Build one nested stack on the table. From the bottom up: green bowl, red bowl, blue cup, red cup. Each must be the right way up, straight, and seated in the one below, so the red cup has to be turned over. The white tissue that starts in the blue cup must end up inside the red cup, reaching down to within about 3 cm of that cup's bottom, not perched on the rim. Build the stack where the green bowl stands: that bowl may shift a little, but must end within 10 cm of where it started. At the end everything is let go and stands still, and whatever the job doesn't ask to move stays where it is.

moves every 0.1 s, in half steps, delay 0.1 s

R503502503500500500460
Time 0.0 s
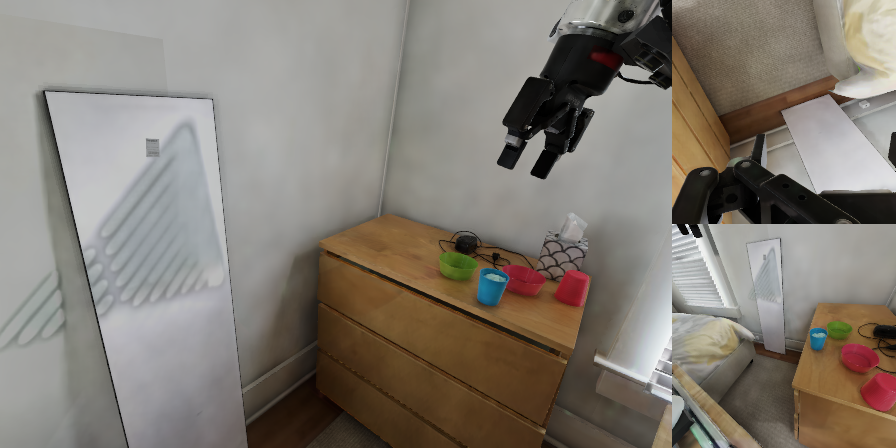C521 R564525362475597502417480448089e667469277

R505504507500500500460
R519518525501498497460
R532532544502496495461
R556552575506492492470
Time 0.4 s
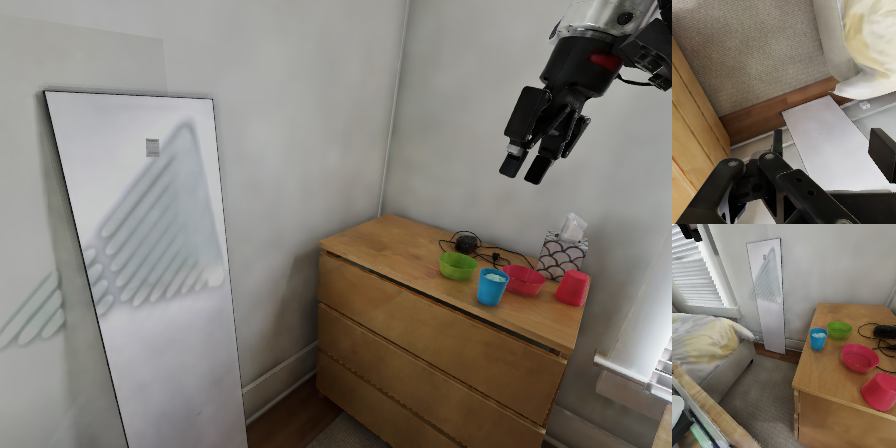C521 R564526363475597502417480448061e667469278

R574568601509490488480
R586582616510488486489
R592588622510486486500
R592590622510486486500
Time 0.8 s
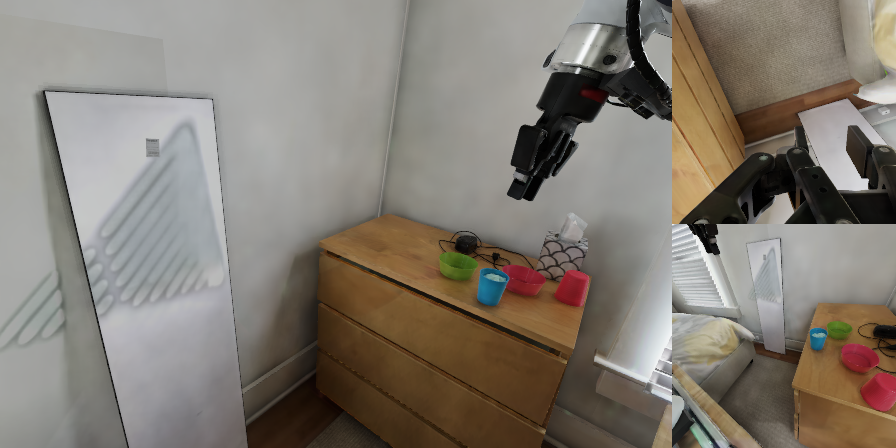C521 R575536376480598504418486444036e665467280

R593588624510486486500
R592588622509484484500
R590588623509484484500
R591588625509484482500
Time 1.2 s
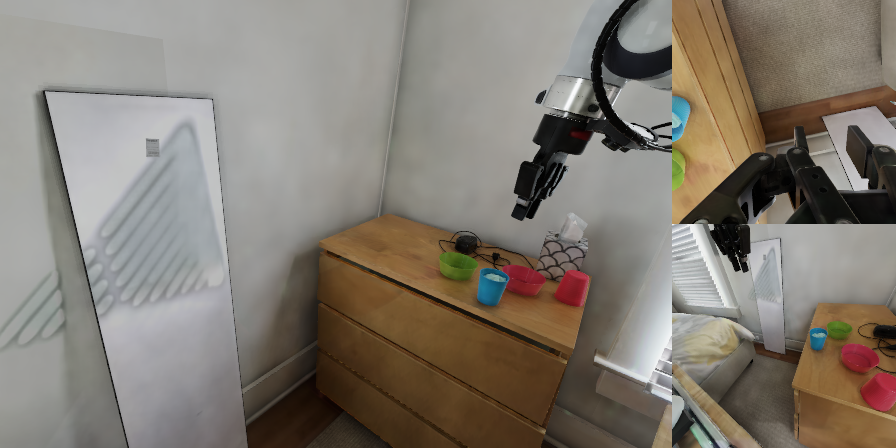C521 R588549393487599507421494439036e659463288

R591588625509484482500
R593588626507484483500
R592586629507484483500
R594584634506484481500
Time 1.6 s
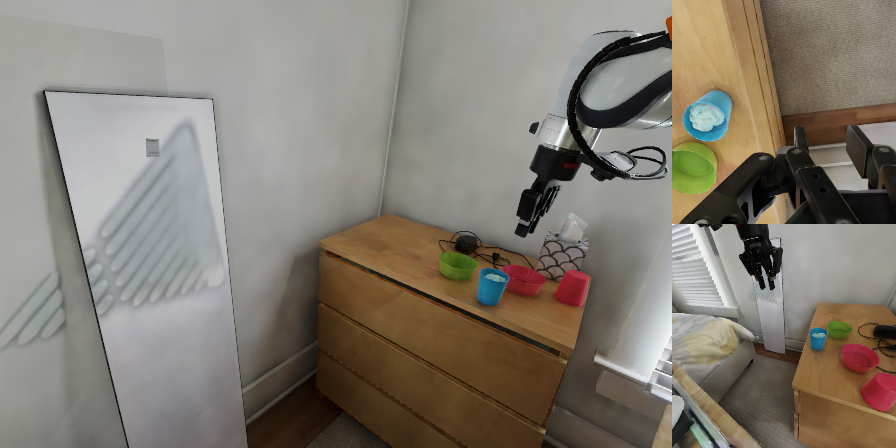C521 R602563409493599510425502434036e652459299

R593582637506486481500
R594584639506486481500
R594584641505484479500
R595588642507484478500
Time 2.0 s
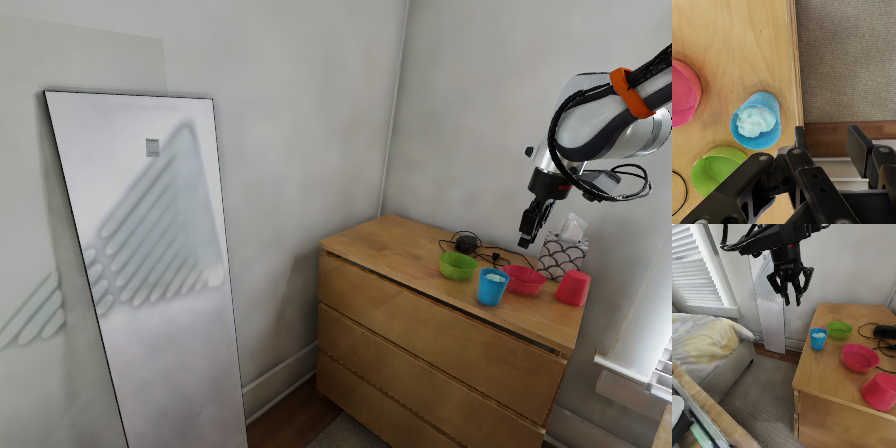C521 R615576426500599513429509430036e644458315

R595590642507484478500
R594608641505484479500
R593624637503484480500
R579632623503488484500
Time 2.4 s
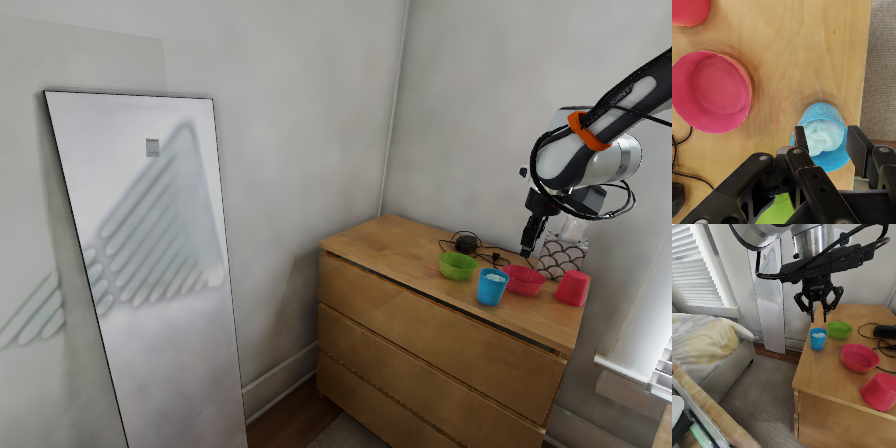C521 R629590443508598516436517425036e636462334

R566632608504490486500
R542598583503492490500
R523564560502494493500
R506528542
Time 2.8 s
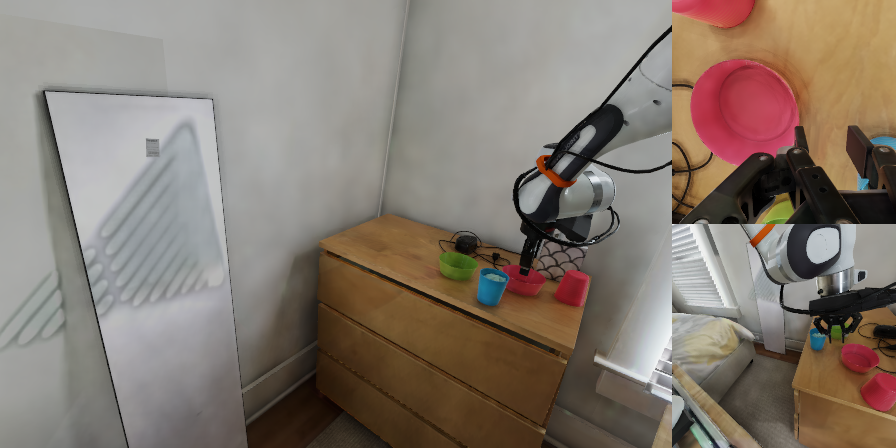C521 R639608455514597517440522423036e629472352

R498504530
R497492522
R500490517
R500494513
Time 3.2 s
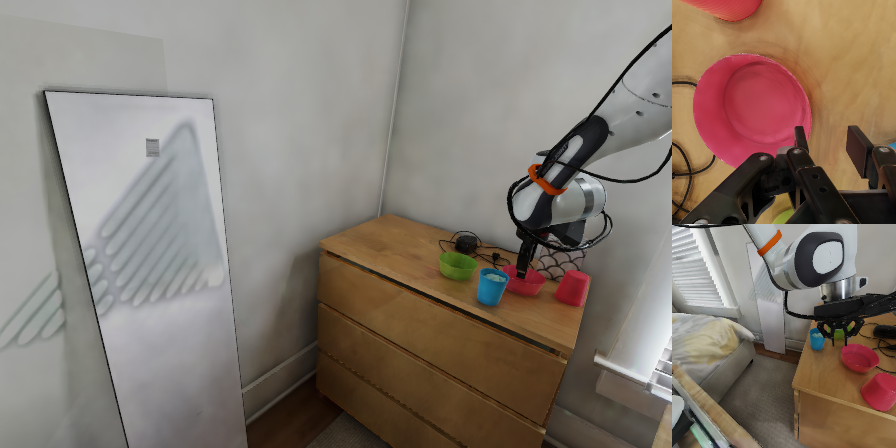C521 R639611458516597518441524423036e627475356

R500494513
R500496511
R500498506
hold
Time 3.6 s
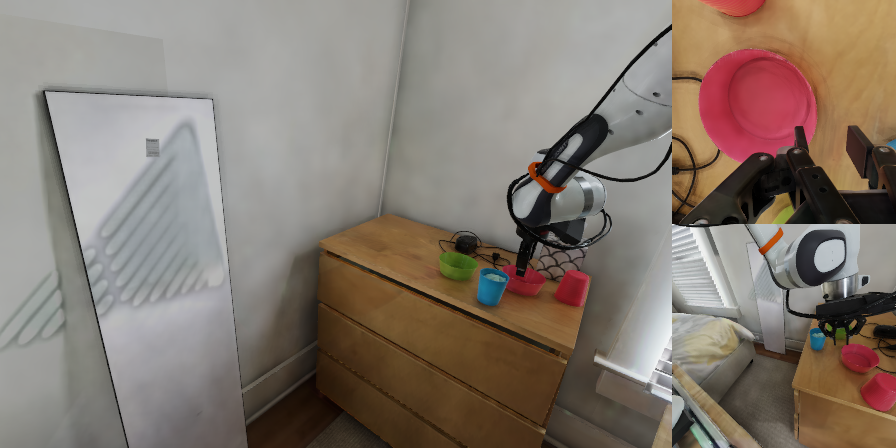C521 R639610459515597518442524422036e627475357

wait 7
R502500499
R504502499
R508510497
R511518496
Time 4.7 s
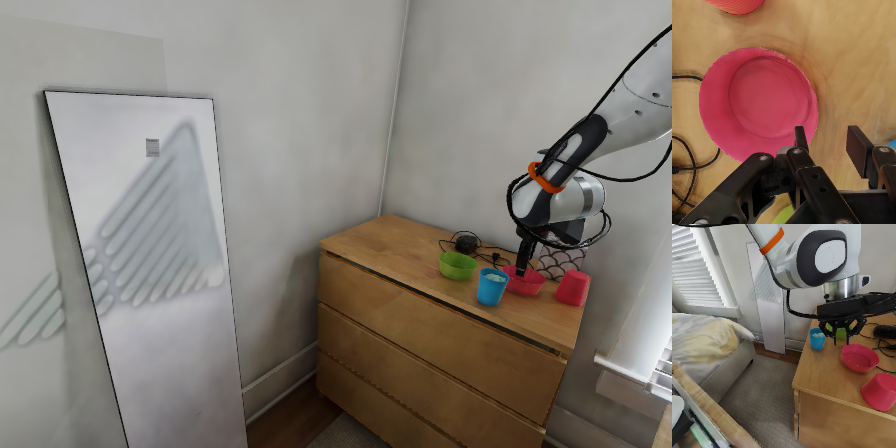C521 R639610460515597518442523422036e628475357

R511534500
R511546507
R508550512
R508552516
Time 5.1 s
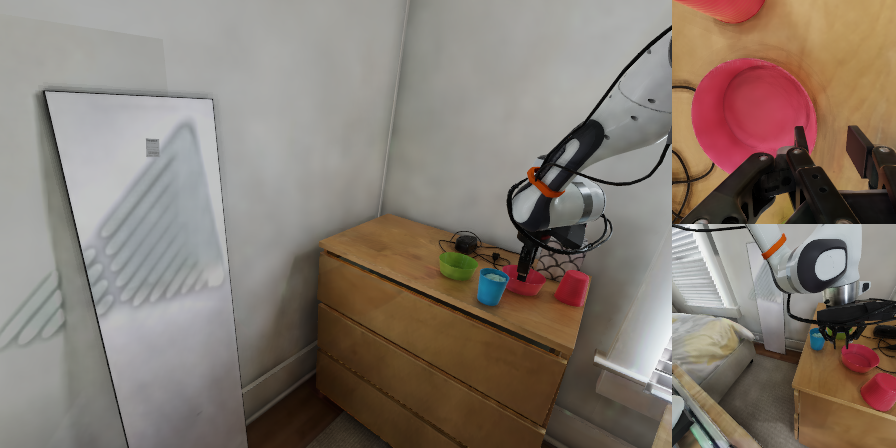C521 R641614459515597517441522422036e628477359

R505540515
R503526514
R500512513
R500502511
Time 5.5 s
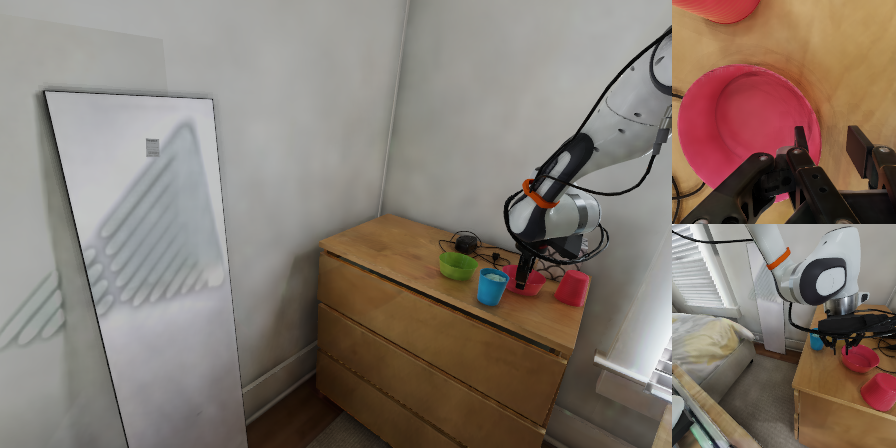C521 R642620460515597516441522422036e627480363

R499498509
R498498507
R498498505
hold
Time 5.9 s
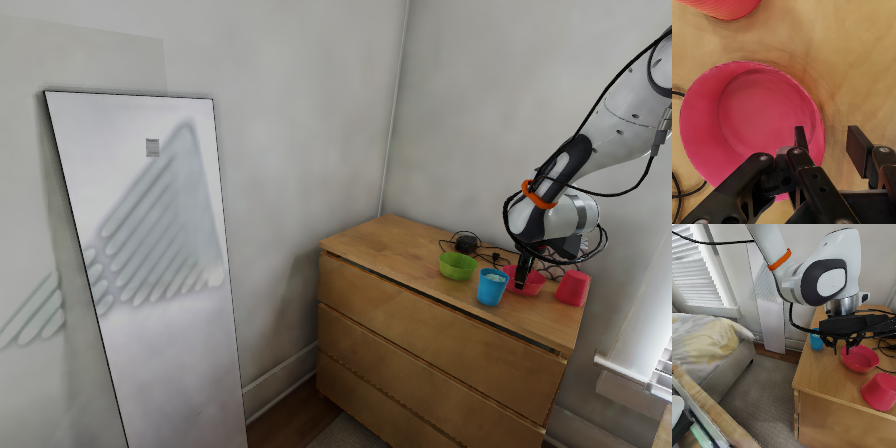C521 R642620461515597517441523422036e627481364

hold
hold
hold
hold
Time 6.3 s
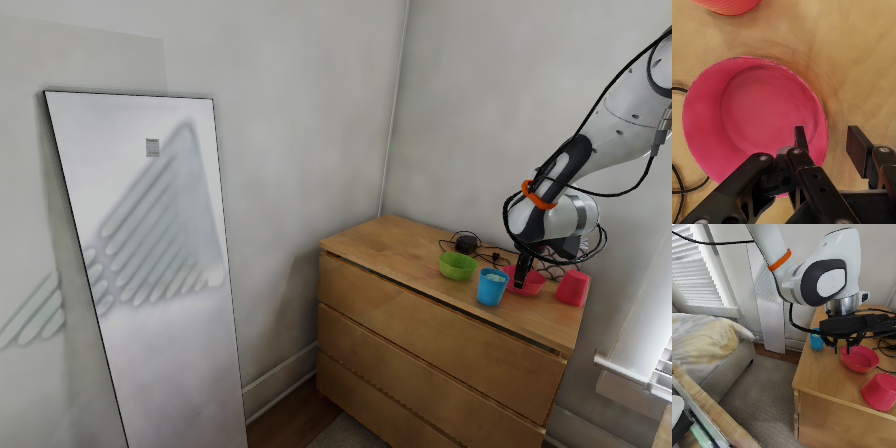C521 R642620461515597518442523422036e627481364

hold
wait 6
R501500497501500502464
R501498497501500502464
R501498497500500500468
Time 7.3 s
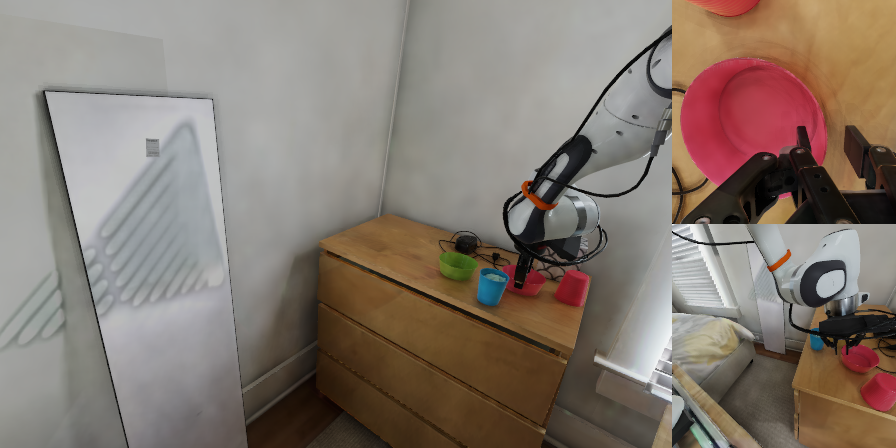C521 R642621461515597518442523422027e627481364

R500498500500500500477
R500496500500500500487
R499496498
R499496498
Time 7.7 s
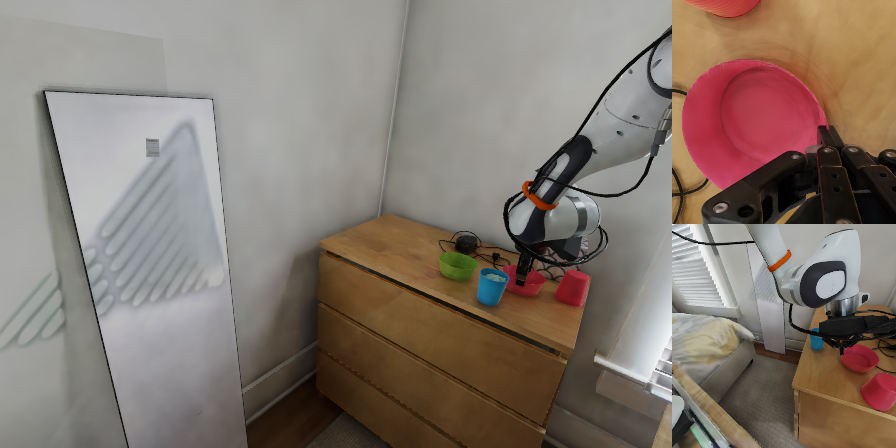C521 R642621461514597518441523422001e627481364

R499496498
R499496498
R499496498
R499496498
R499498498
hold
R499494498
R500490500
R489468504498498501499
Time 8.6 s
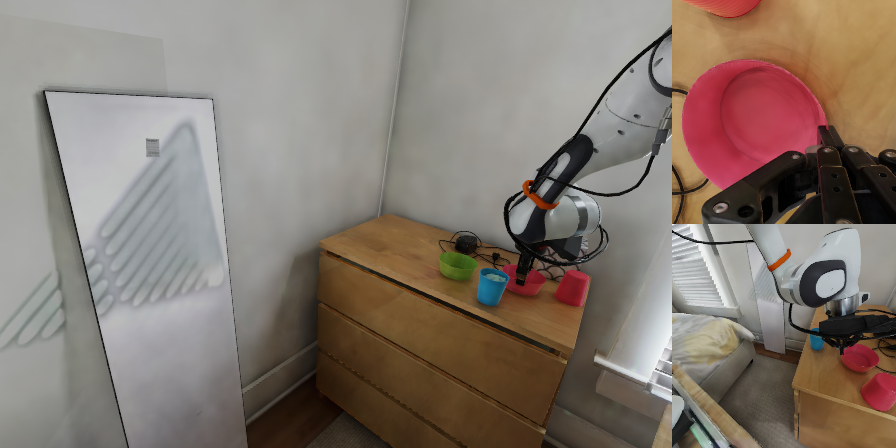C521 R642620461514597519441523422001e627480363

R479448507498496501499
R447422517497490499499
R419402524497484499499
R384410539497478497499
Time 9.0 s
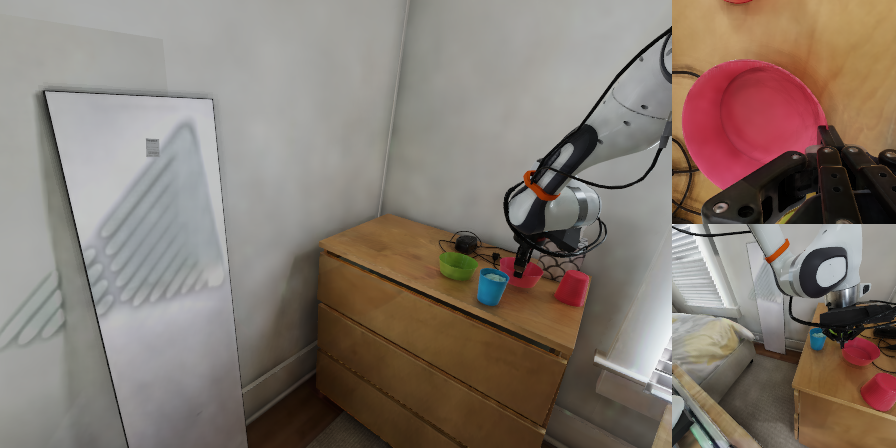C521 R638613463512597520443524421001e628478360

R364424548496474495499
R359470556496472495499
R360508560495474493499
R387528557495478493499
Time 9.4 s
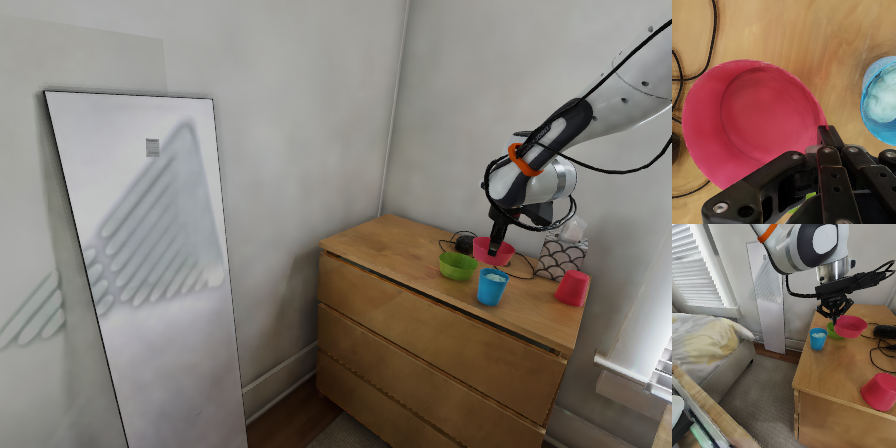C521 R616601468508597522454523415001e625475356

R410536557497480491499
R446532551497486491499
R470524542497492491499
R490518533497496492499
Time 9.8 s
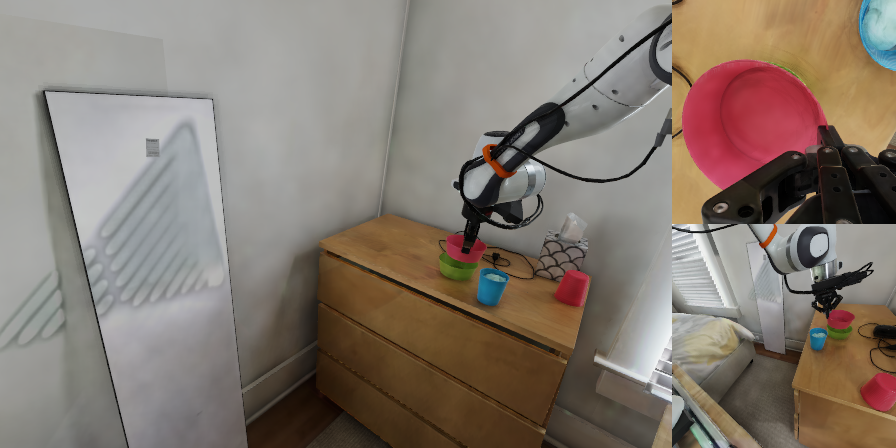C521 R602603472506597522462523411001e620479360

R500514525497498492499
R502512518497498492499
R503512516497498492499
R503514516497498492499
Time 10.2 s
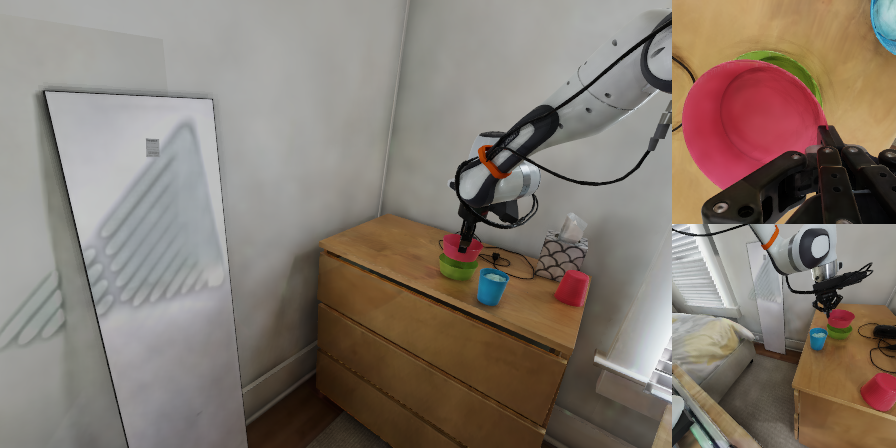C521 R601604474506597523463523410001e619481361

R503514516497498492499
R503512514498500494499
R502510512
R503506508
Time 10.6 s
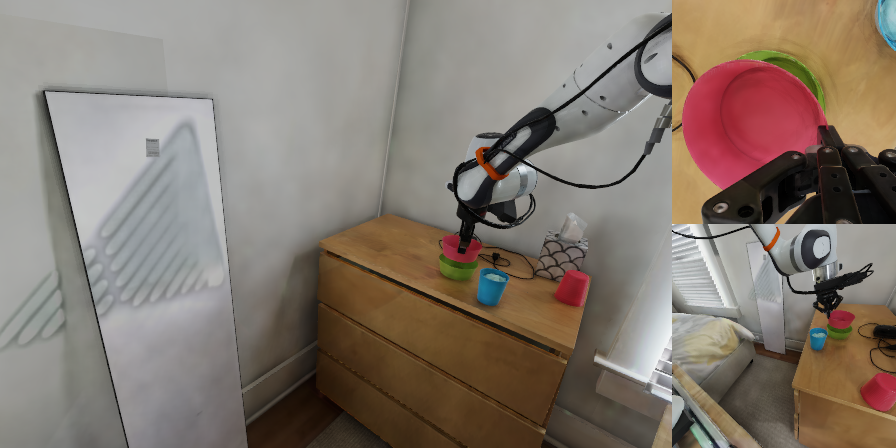C521 R601605475508597522465523409001e619482362

R504500505
hold
R501496497
R499496496
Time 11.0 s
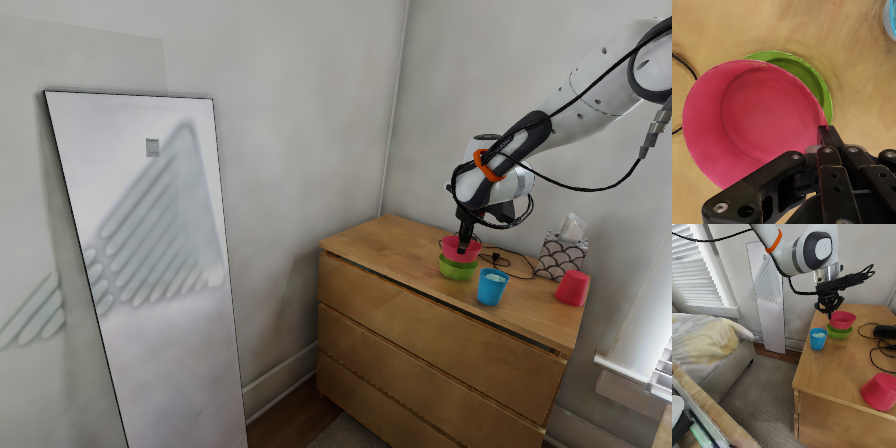C521 R601606476509597522465523409001e618483363

R498498494
R498498494
R500498494
R501498496
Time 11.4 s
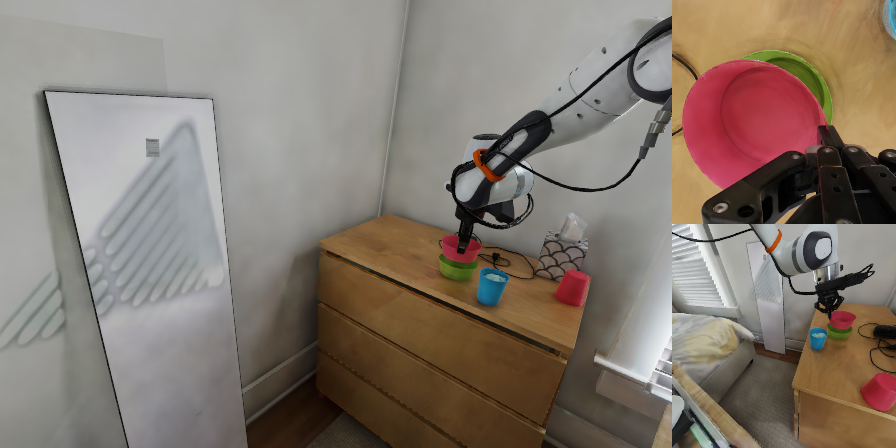C521 R601606476509597522464524410001e618483363

R502498495
R502498495
R501498496
R501498496
R501498496
R501498496
R501498496
R501498496
R501500496
R501500496
R501508497
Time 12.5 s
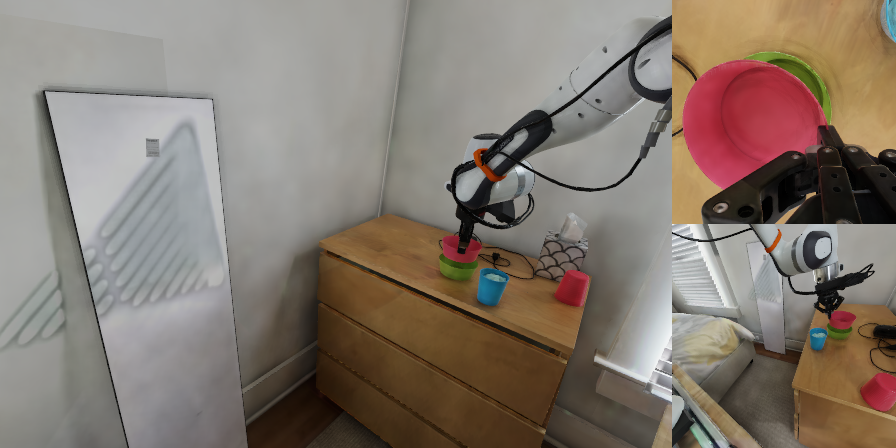C521 R601605476509597521464523410001e618483363

R502518499
R500534500
R499550504
R497558510
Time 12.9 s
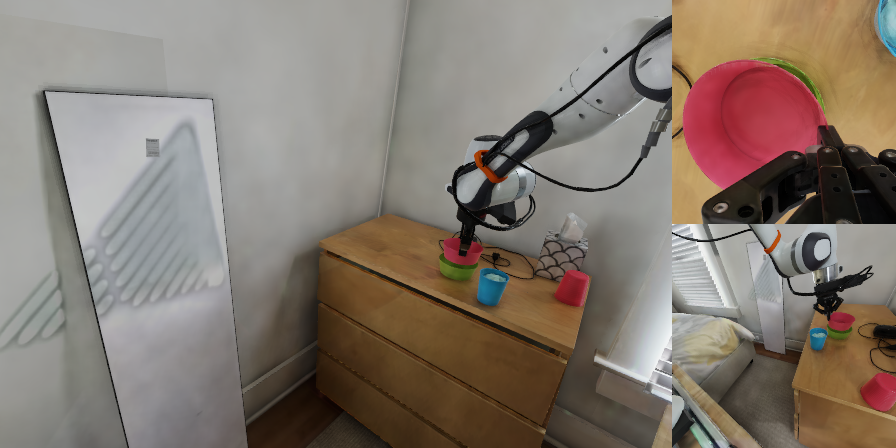C521 R602607474510597520464522410001e618483363

R495564515
R493554517
R495554515
R495554515
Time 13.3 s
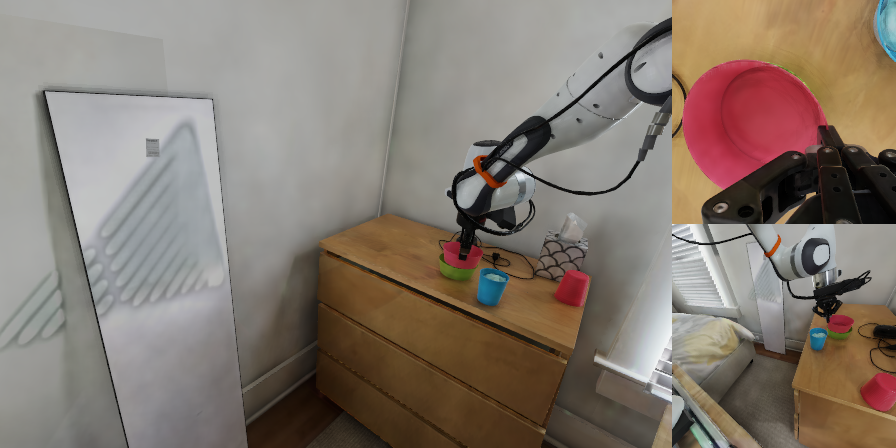C521 R602610474510597520464522409001e618484364

R495554515
R495554515
R495554515
R496554514
R496554514
R496552514
R496552514
R498526507502500499499
R498498501500500500499
R498496507
R496492512502500499499
R495494515
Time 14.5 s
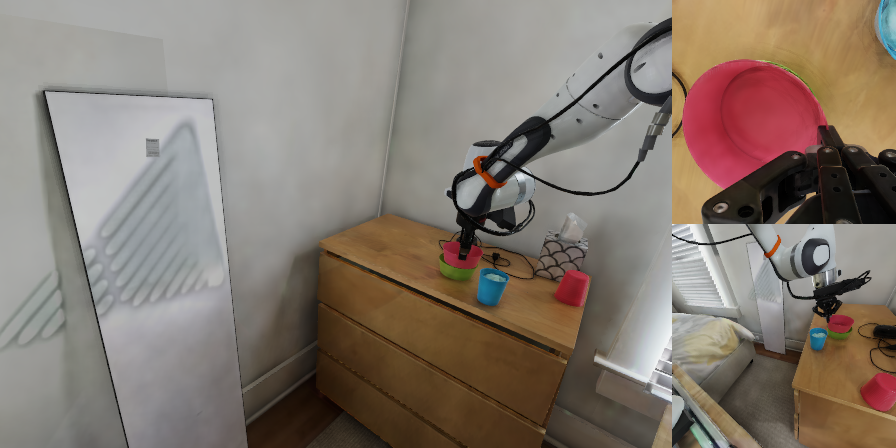C521 R602609474510597521464523409001e618484364

R495494515
R495498515
R496498514
R496500514
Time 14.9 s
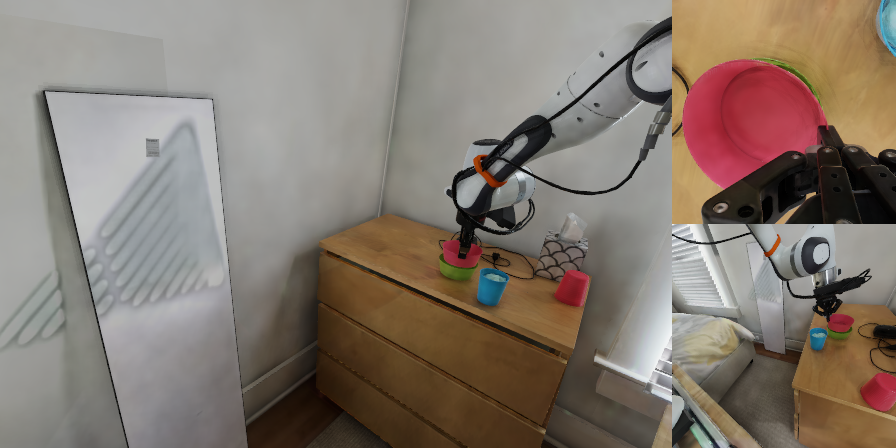C521 R602609474510597521465523409001e618484363

R496500514
R496500514
R498500511
R498502511
R499506509
R498508507
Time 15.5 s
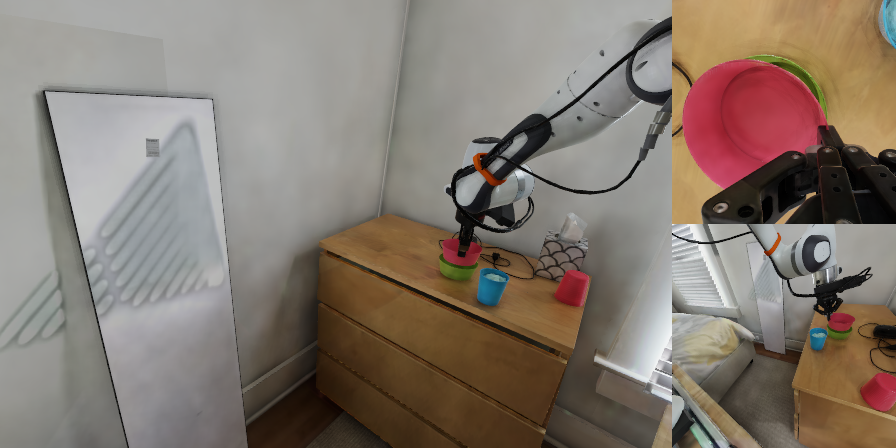C521 R601608475510597521464524410001e618484363

R499508504
R501506502
R501504502
hold
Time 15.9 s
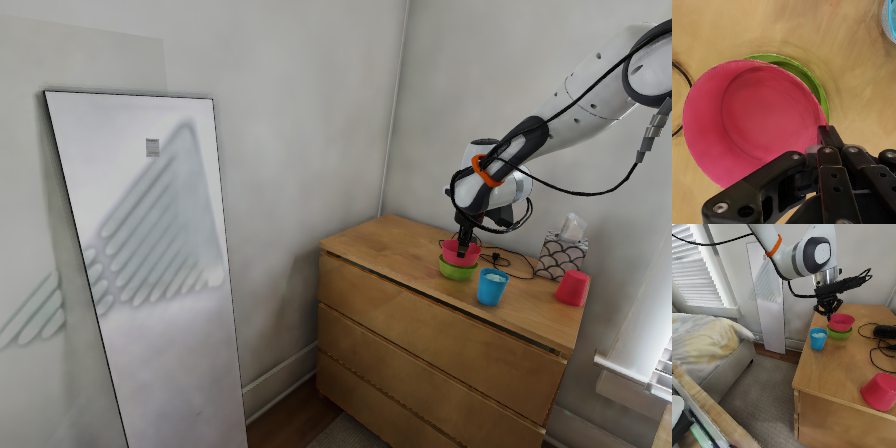C521 R601609476511597521464523410001e617484364

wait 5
R500498500
R500502500
R500506500
R500514500
R500522500
R501532502
R499538503
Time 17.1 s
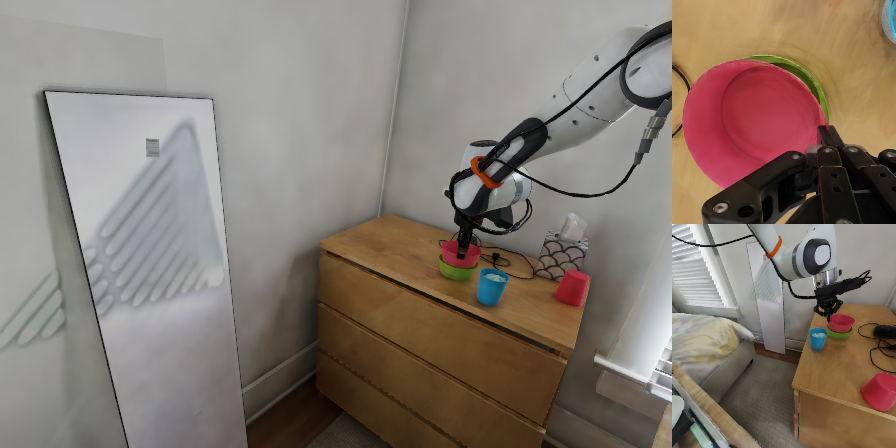C521 R601610476511597520464523409001e617485365

R498536505
R496532508
R496522508
R495514510
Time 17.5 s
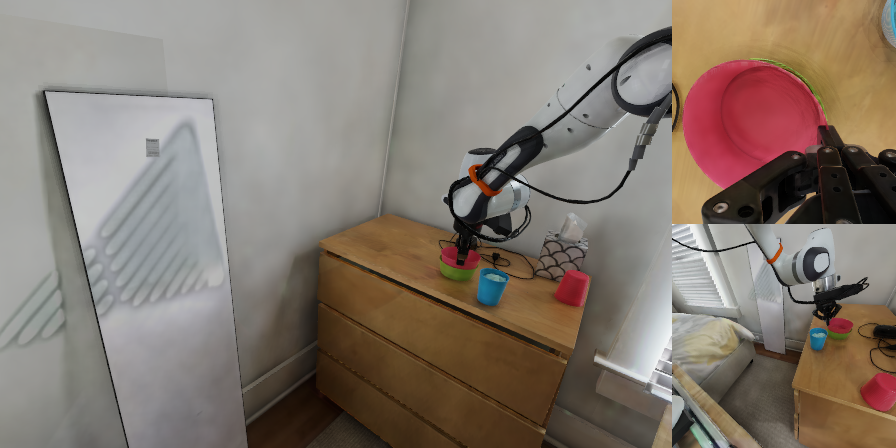C521 R602615475511597520465523409001e616487366

R495508510
R495504510
R496504508
R496504508
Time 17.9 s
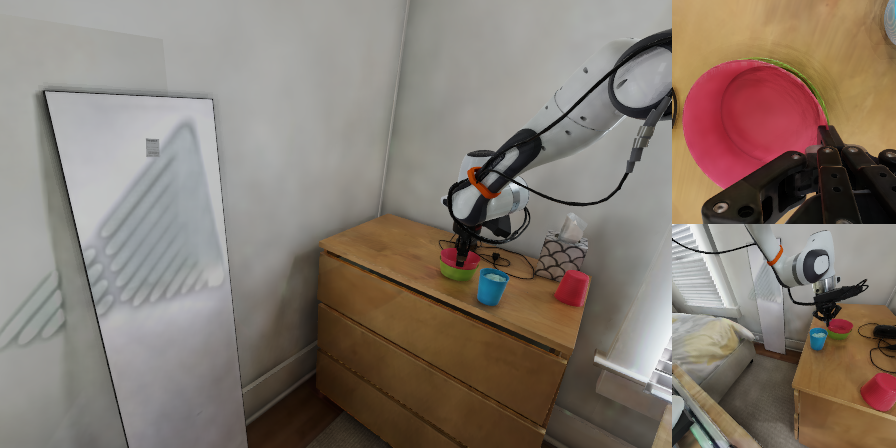C521 R602616475511597520465523409001e616488367

R498504505
R497504503
hold
hold
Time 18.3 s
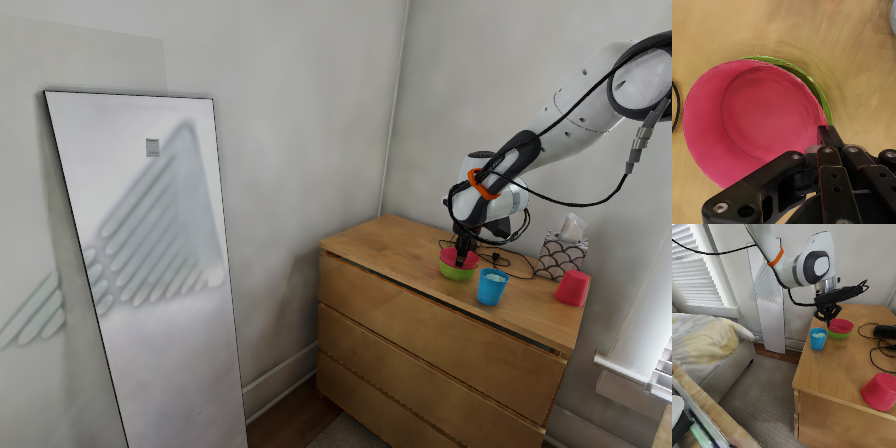C521 R602616476511597521465524410001e616488367

hold
hold
hold
hold
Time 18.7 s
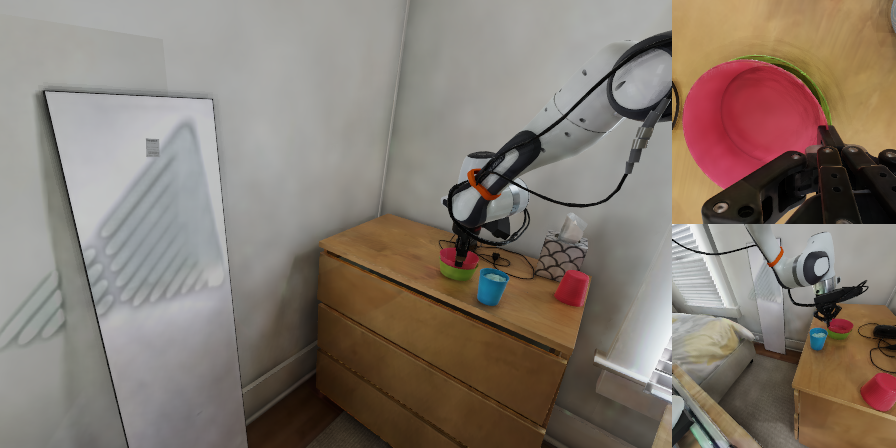C521 R601616476511597521465524410001e616488367

hold
R499498498501500502540
R499498498501500502540
R501496497501500502540
R501494497500500500540
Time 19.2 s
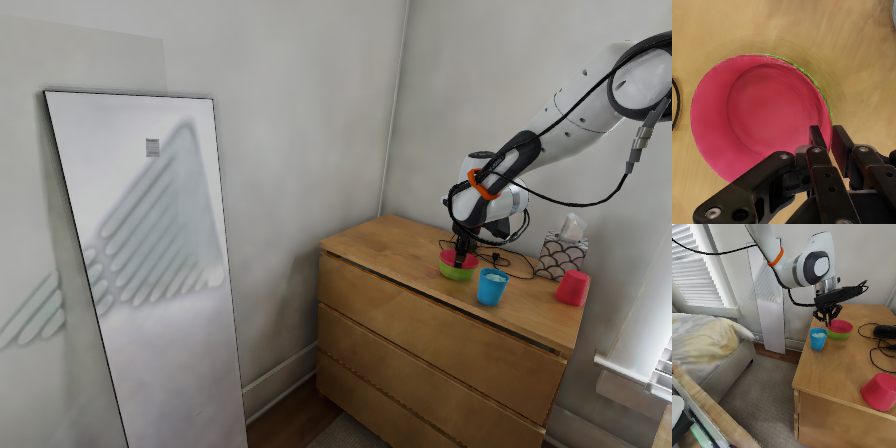C521 R601616477510597522465524410018e616488367

R501476491498500494540
R502456487497498491540
R506430470492492471540
R513412453487488452539
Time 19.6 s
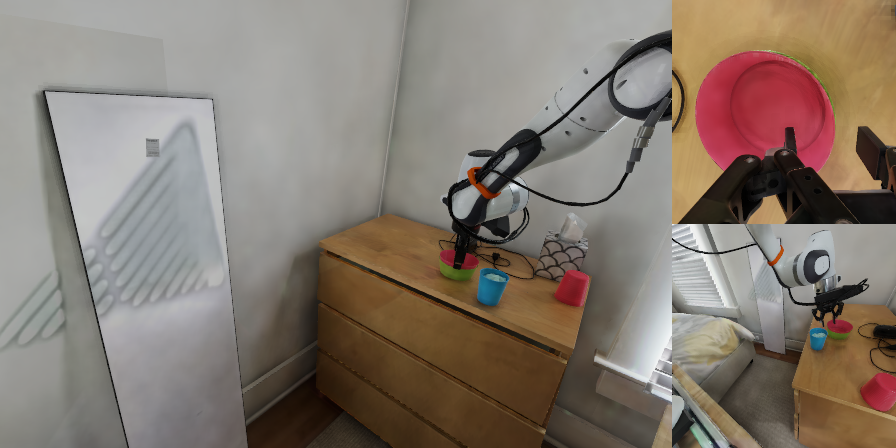C521 R601614477511597522466525409054e616488366

R515414433482486430530
R514426421476484415521
R519452417473482406512
R523470420472482402500
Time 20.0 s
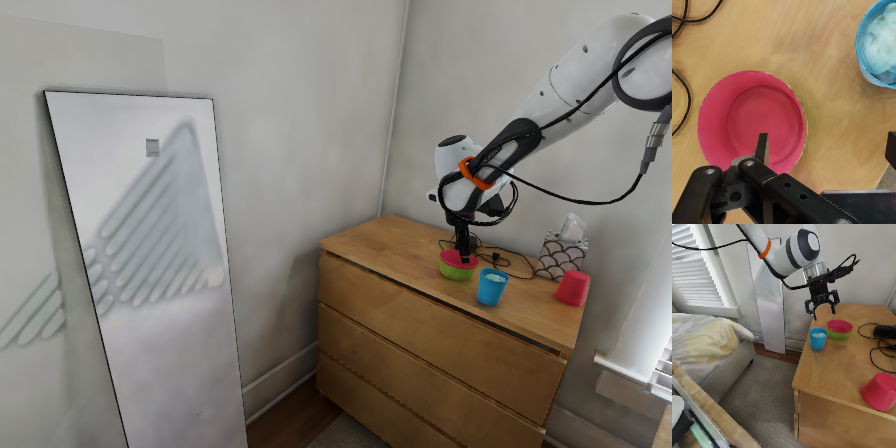C521 R602604468540591515482523404087e609485361

R527502433469484401500
R529526443467484401500
R526542459472488414500
R520548474474490426500
